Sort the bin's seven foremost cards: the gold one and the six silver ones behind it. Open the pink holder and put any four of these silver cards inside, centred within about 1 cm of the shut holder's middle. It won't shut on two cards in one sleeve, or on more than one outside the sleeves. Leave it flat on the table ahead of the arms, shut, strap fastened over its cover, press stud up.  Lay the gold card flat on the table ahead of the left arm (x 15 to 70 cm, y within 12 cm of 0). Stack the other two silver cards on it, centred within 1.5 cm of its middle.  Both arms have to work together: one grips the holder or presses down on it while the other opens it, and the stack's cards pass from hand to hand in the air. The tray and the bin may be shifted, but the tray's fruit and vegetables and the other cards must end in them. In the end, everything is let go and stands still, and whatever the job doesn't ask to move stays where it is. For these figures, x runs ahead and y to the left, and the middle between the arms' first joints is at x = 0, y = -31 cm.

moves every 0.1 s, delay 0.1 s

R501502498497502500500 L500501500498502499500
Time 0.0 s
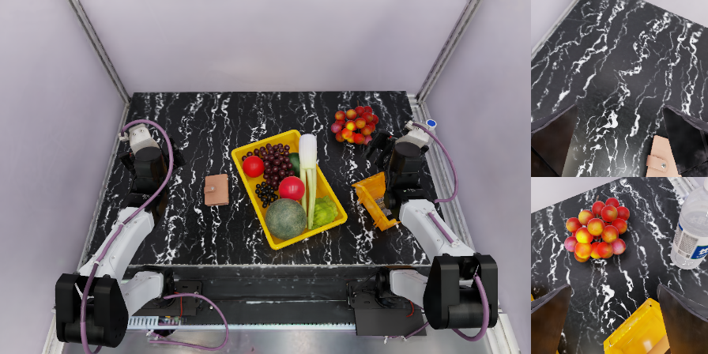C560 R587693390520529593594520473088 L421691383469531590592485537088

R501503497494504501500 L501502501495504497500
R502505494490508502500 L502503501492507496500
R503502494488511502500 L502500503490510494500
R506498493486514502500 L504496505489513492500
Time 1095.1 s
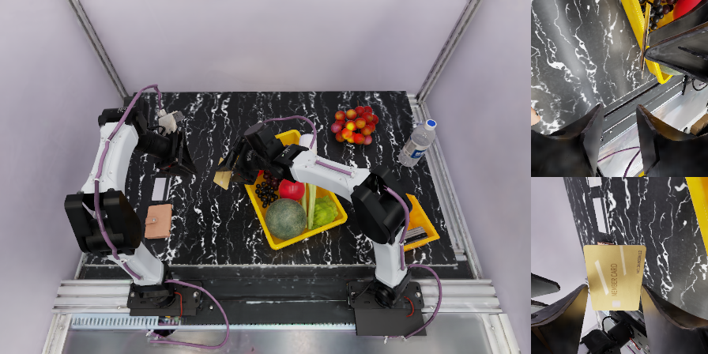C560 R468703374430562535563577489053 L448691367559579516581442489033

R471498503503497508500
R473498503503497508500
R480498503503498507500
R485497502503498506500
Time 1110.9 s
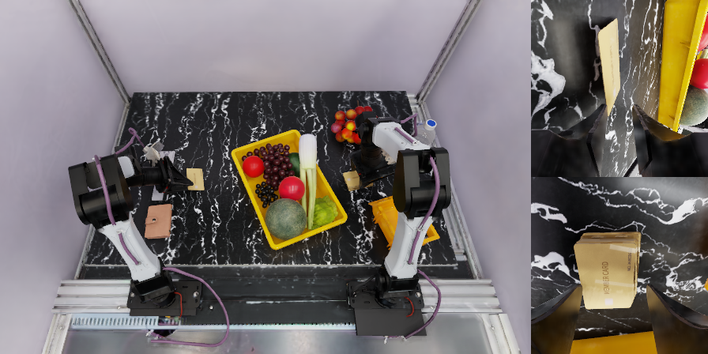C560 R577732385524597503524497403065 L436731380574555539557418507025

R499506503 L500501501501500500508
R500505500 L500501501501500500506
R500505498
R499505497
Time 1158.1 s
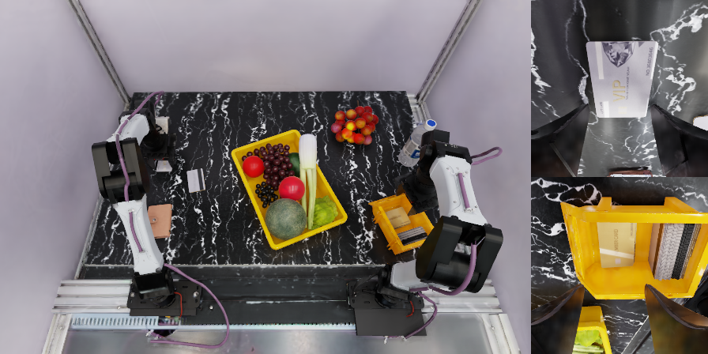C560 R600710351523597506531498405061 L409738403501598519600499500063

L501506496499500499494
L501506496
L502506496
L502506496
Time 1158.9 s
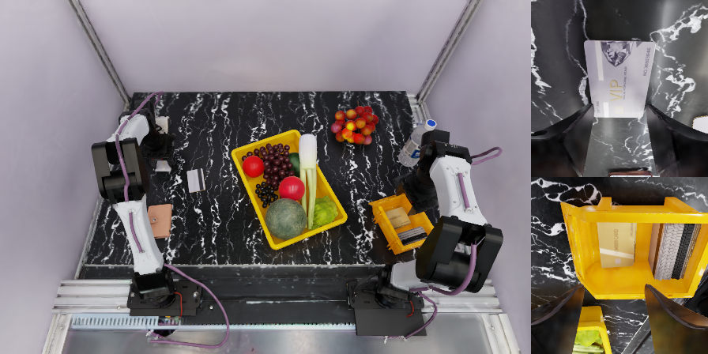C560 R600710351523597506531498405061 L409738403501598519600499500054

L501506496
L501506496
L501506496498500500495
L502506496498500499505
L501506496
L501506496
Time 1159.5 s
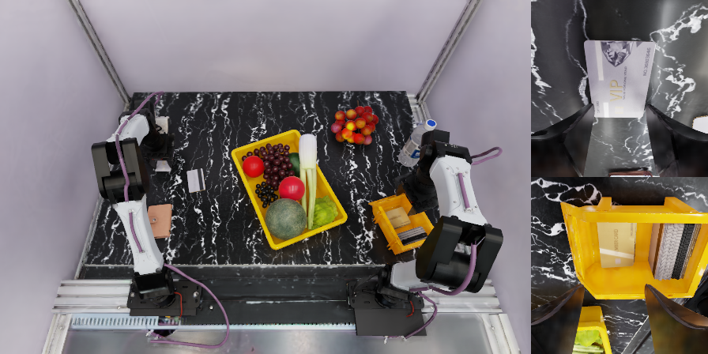C560 R600710351523597506531498405061 L409738403501598519600499500053

L501506496
L502506496498500500490
L502506496
L501506496498500500504
L501506496
L501506496
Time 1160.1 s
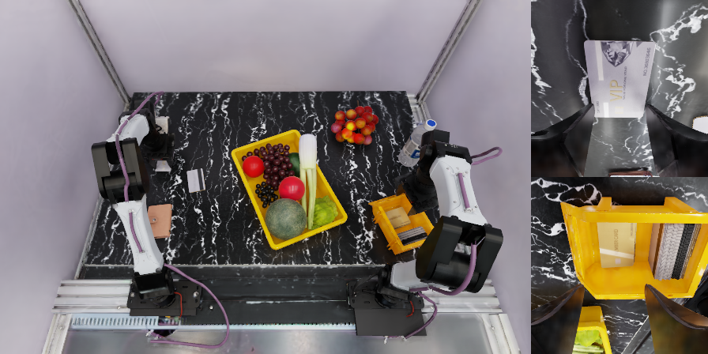C560 R600710351523597506531498405061 L409738403501598519600499500053

L501506496
L501506496
L501506496
L501506496
L501506496
L501506496
L501506496
L501506496
L501506496
L501506496
L501506496
L501506496
L501506496
L501504496
L501502496
L501501496
L501499496
L501497496
L501496496
L501492496
L501489496
L501486496
L501482497
L501482497
L501483498
L500483501
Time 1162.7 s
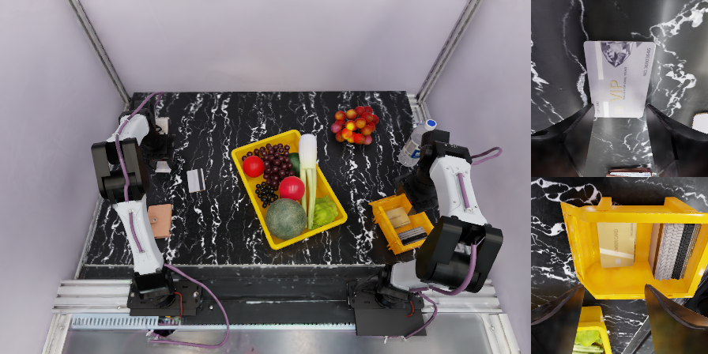C560 R600710351523597506531498405061 L410738401501598517600499500053

L500483502
L500483503
L500483503
L500484504
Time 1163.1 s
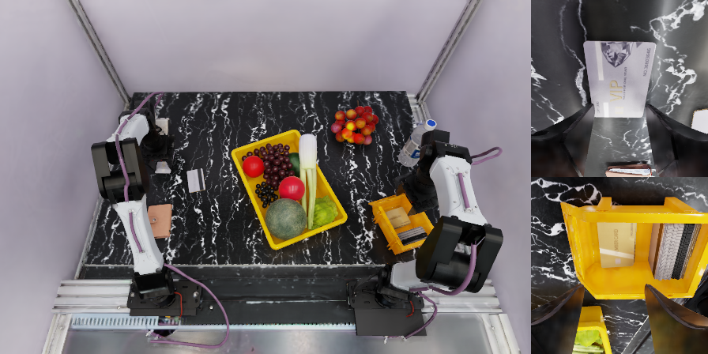C560 R600710351523597506531498405061 L410737400502599515600498500053

L499486506
L500490505
L500492504
L500493503
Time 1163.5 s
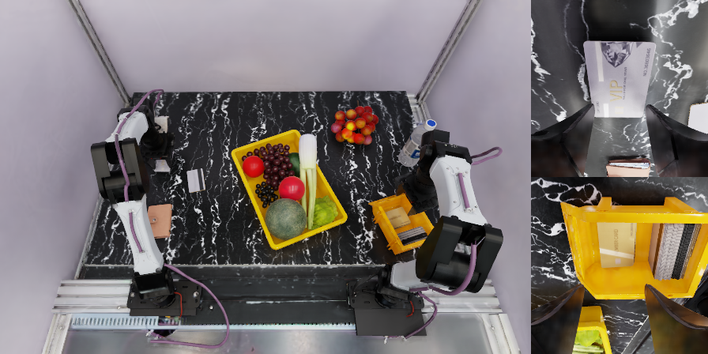C560 R600710351523597506531498405061 L410735401502599515600498500053

L500494503
L500494503
L500495503
L500497502
hold
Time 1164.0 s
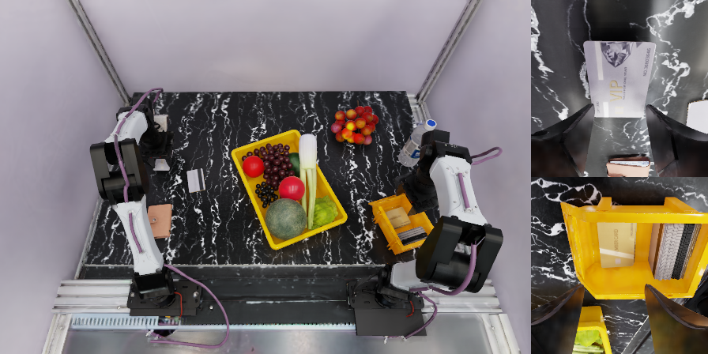C560 R600710351523597506531498405061 L410734401501599517600499500053

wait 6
R500493500 L500496501
R500485500 L500491500
R497475500500499500500 L504485498500500498500
R495469500499497500500 L509480495500500496500
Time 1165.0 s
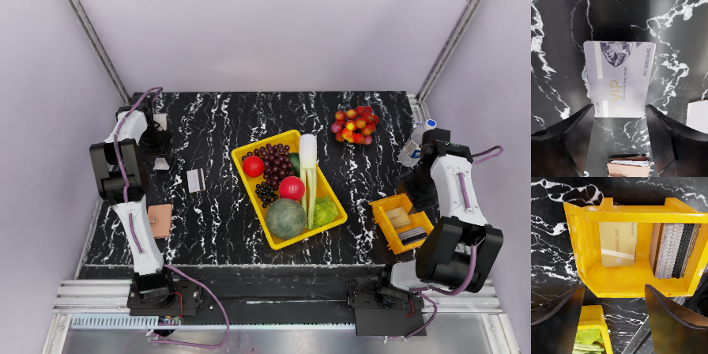C560 R600708352523597507531499405061 L409733402501598518600499500053

R484475500500493501500 L518477489500501493500
R474482501500489502500 L526474485500501489500
R466489502501486503500 L532475481500501486500
R463488504504484503500 L537480475498501485500
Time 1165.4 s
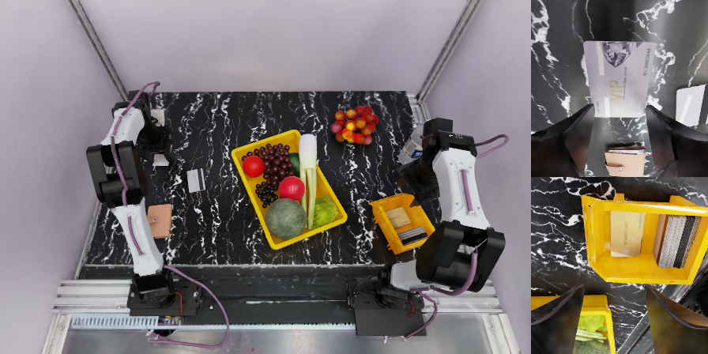C560 R597701354523597510536501407061 L411725402504598522600496501053

R463487508506484504500 L538490470496502484500
R461486509508484504500 L538497468495502484500
R460485512509484505500 L536502468495502485500
R459486513510484506500 L535503468495502485500
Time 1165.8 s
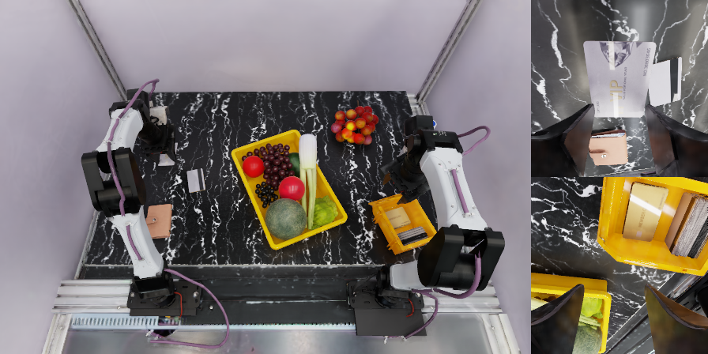C560 R586699356518597516552505415061 L420719395515596523599484499053

R459485516510484506500 L534502470496502485500
R459485517511484507500 L534501473498502485500
R459484518511485507500 L534501474498502485500
R459485518511485507500 L534501474498503485500
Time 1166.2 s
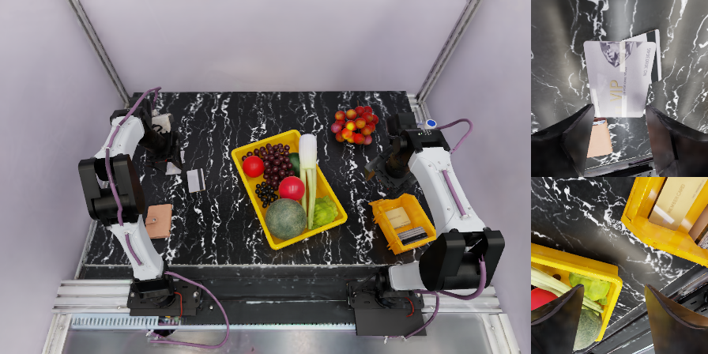C560 R576697359512596523562511422061 L426718387524595521597476499053

R447483521512482509500 L534500474498503485500
R435482526513479511500 L534501474498504485500
R425481529513478513500 L534501473497504485500
R422482531512479515500 L534500473497504485500
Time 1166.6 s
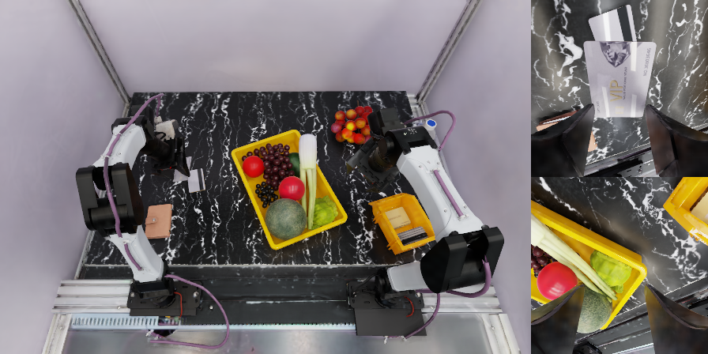C560 R562694364501594533573522436061 L433717380533592521594467497053

R421483530511482516500 L534501472496504485500
R420482529511483517500 L534501471496505485500
R419484525511485518500 L533500472495505485500
R418486521511485519500 L533500473495505485500
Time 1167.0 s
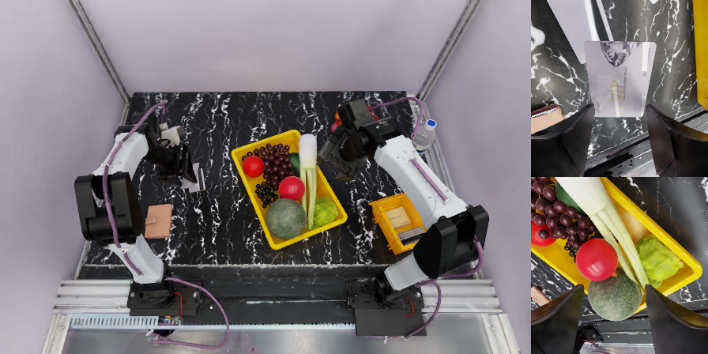C560 R541691371484591539581535453061 L440716374542589519591458494053

R417490516510486519500 L530501476495505486500
R416491514510487520500 L527502477495505487500
R414494510510487521500 L520502483495503489500
R414495507509487522500 L515503487496502491500
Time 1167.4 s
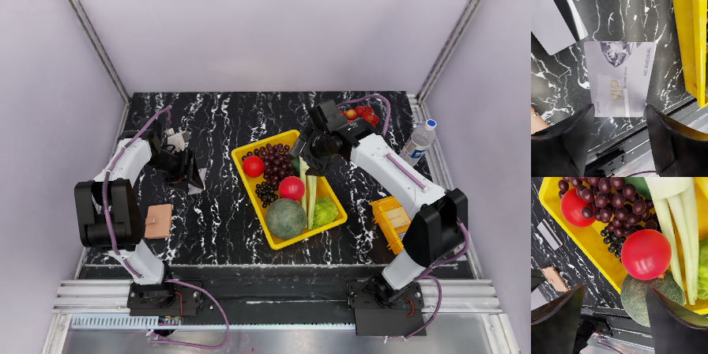C560 R519693374467585541582547467061 L446715369550585516587451491053

R413499503508487522500 L512503490496502493500
R413504498507488522500 L511504491496502494500
R413509495506488522500 L510504491496501494500
R414510492505488522500 L510504491496501494500
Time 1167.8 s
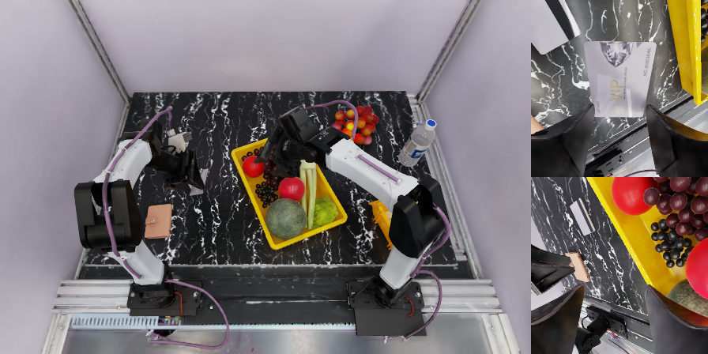C560 R496696375450576541577561480061 L447715368552584516586449491053

R417512492504489522500 L509504492496501495500
R420513492504490522500 L506503495497501497500
R435511493503492520484 L503502498
R449507493503494518484 L501502498
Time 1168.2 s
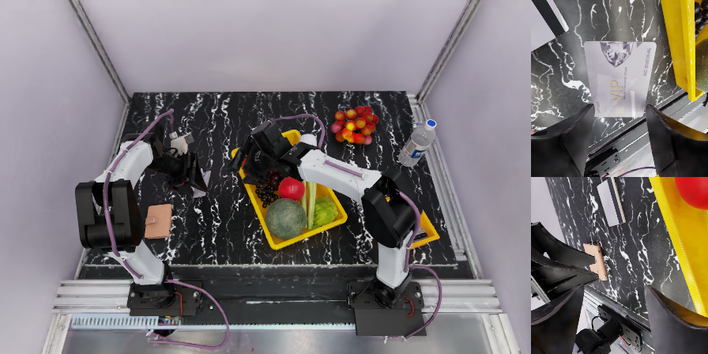C560 R474704373436568537569572488060 L449715366555582514583445491053

R463505495503496516474 L500503499
R469506495503496515485 L499503499
R474508493502496512482 L499503499
R476510491501496511491 L499503499
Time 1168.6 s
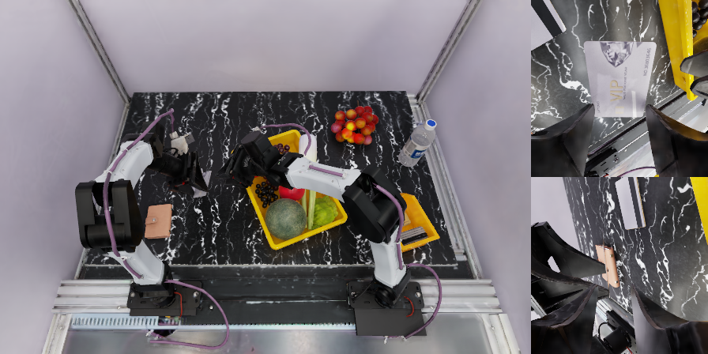C560 R465709373429560537561579490032 L449715366556582514583445491053

R482504490501496509494 L499503499
R486498490501496508500 L499503499
R489495491501496506500 L499502499
R490495491501496505500
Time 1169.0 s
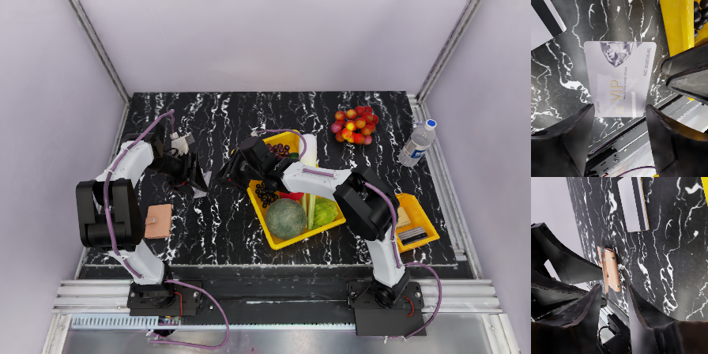C560 R462712373426556537558581491025 L449715366556582513583445491053

R491497490500496504500
R492497490500496504500
R493498491500497504500
R495500493500498502500
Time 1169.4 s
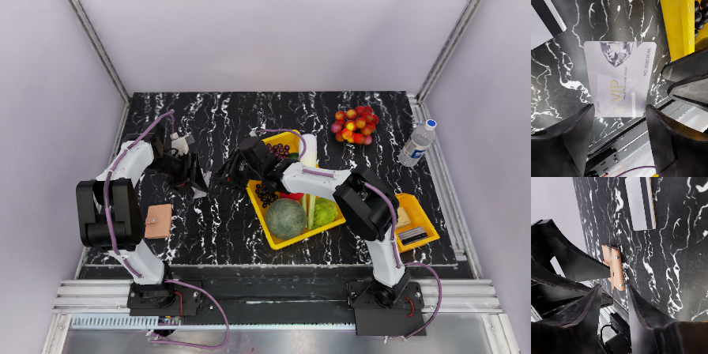C560 R460711372424554536556583493025 L449715366556582513583445492053

R498501496
hold
hold
hold
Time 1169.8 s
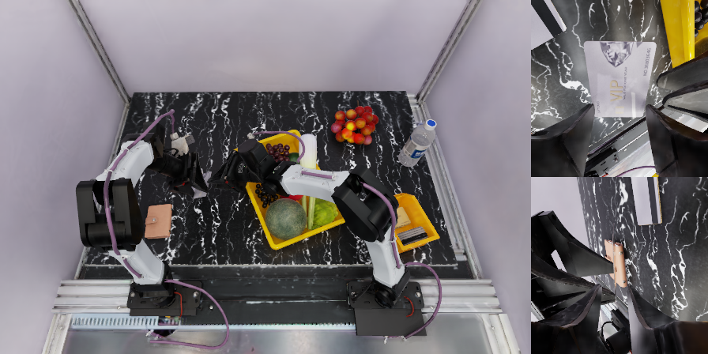C560 R459710371422553535554584494025 L449715366556582513583445492053

R501501501
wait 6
R498503502
R495505503
R492506504500499500494
R489504505500499501494
R487498506502499502494
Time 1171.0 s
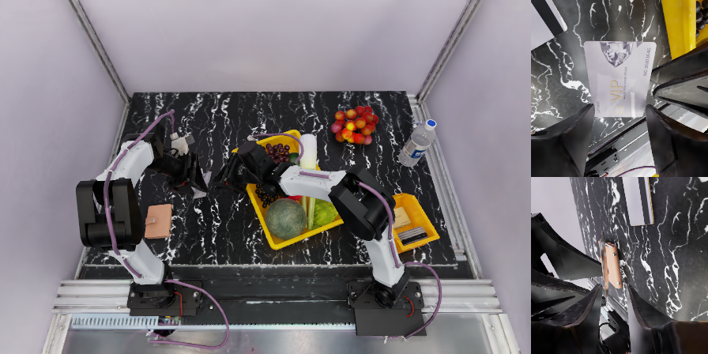C560 R459715371424555534556582492022 L449716366556582513583445492053

R485492507503499503500
R486488505503499503500
R488486504503499503500
R491486503503499503500
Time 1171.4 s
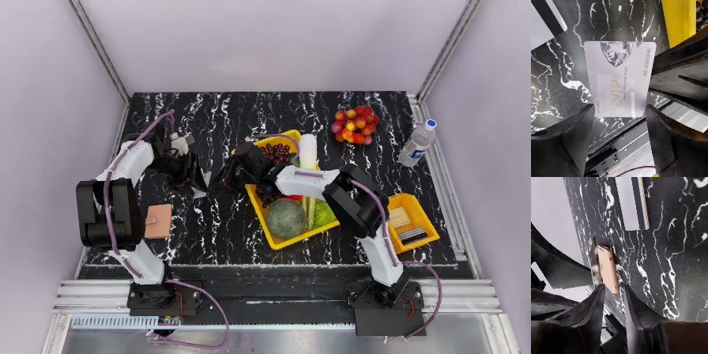C560 R457717372424556533557582492018 L449716366556582513583445492053

R493487503503499503500
R493488502502499503500
R493488503502499503500
R494489502502499502500
R494489502502499502500
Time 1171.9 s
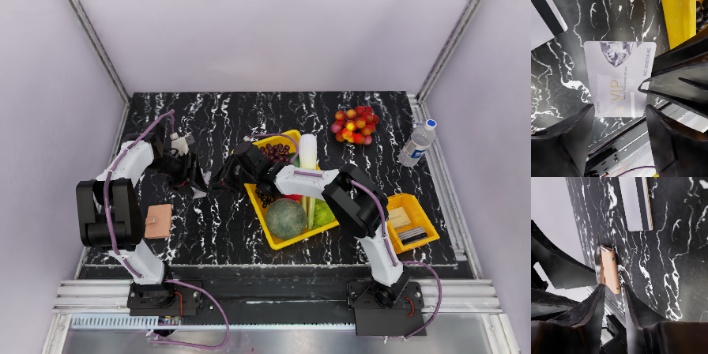C560 R457717372424556533556582492018 L449716366555582513583445492053

R495489501503499503500
R495489501503499503500
R495489501503499503500
R496489501503499503500
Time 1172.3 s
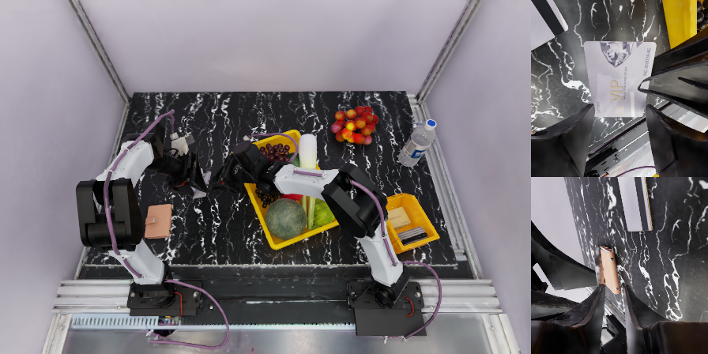C560 R456717372424556533557582492018 L449716366555582513583445492053

R496489501503499503500
R496490501502500503500
R496490501502500503500
R496490501502500503500
R496491501502500503500
R496491501502500503500
R496491501502500503500
R496491501501500503500
R497492501501500503500
R497492501501500503500
R497492501
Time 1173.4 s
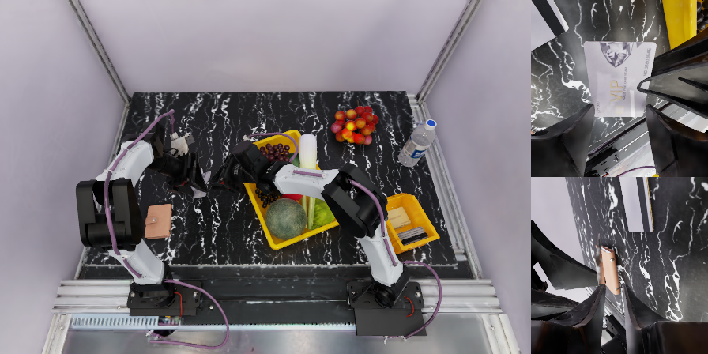C560 R456716372424556533557582493017 L449716366555582513583445492053

R497493501
R498493501
R498493501
R498494500
R498494500
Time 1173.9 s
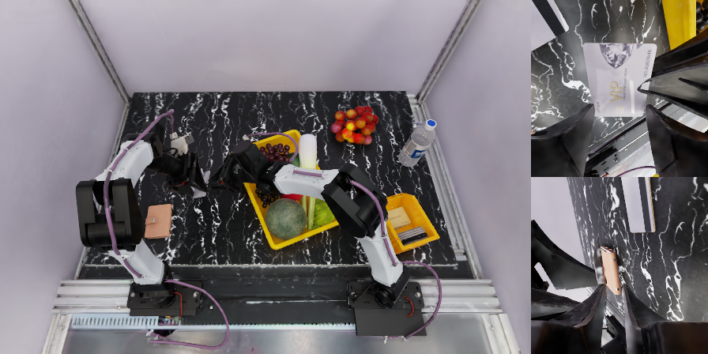C560 R456716372424555534556582493017 L449715366555582513583445492053

R498495500
R505506498498500497500
R513522494494500492500
R513524493494500491500 L501500502
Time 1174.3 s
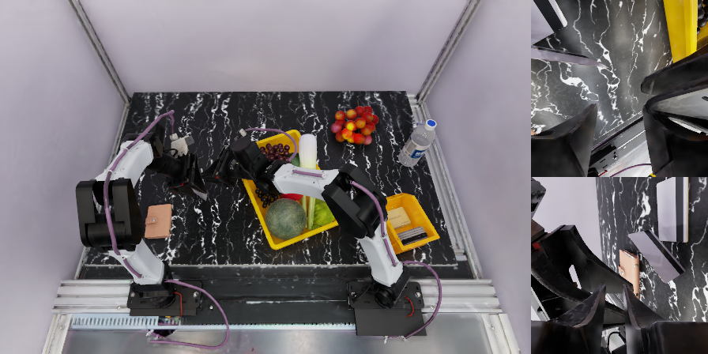C560 R452708374419545537548588499017 L449715365555582511583445493047

R500500500500500500500 L501500502
L501500502
L501500502
L501500502
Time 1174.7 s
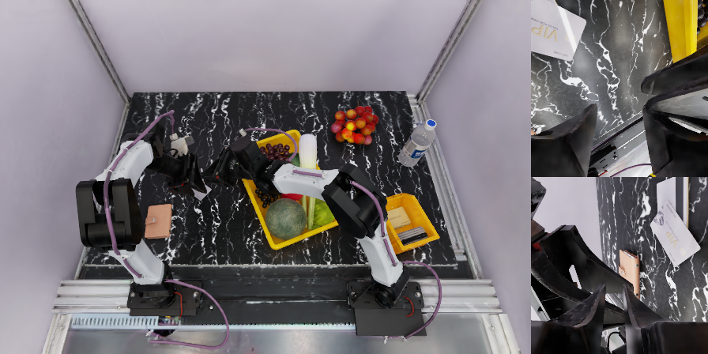C560 R452708375419545537548588499017 L449715365555582511583445492047

R505499499 L501500502
R509496497 L501500502
R513494496500500500506 L501500502
R517493494500500499506
R520494492499499498506
R523496491497499497500
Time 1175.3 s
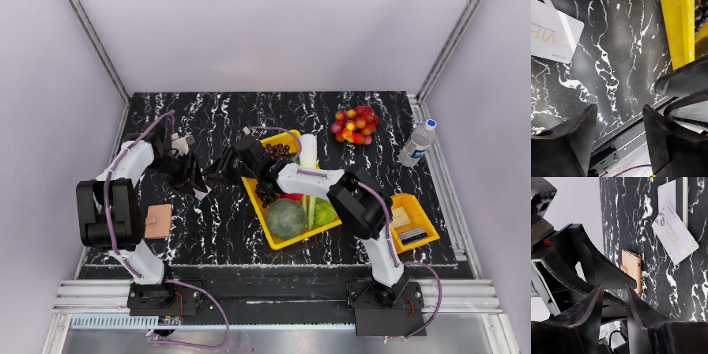C560 R455705375418543538547589499021 L450715366556582512583445491047

R527501490496499495500
R533512494494501491500 L498500496
R537523496492503488500 L497502497497496502514
R541529499491504485500 L496503498496493503500
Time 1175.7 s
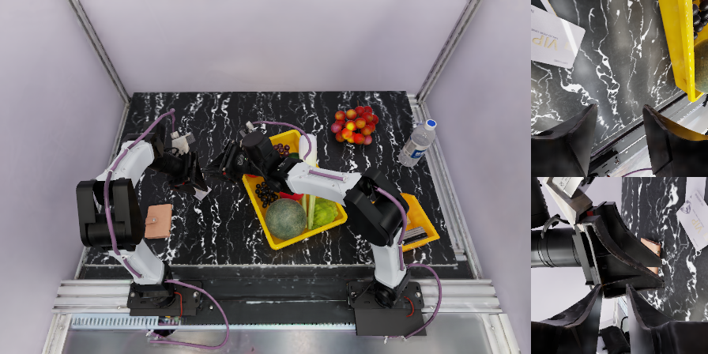C560 R458693370414537536541591504023 L450715367556582514583445490048

R542533499490504484500 L494505500496488506509
R541533497490503484500 L491505504496485509500
R538534497491503485500 L490507508496481512508
R535536496491503485500 L489507512497478514508
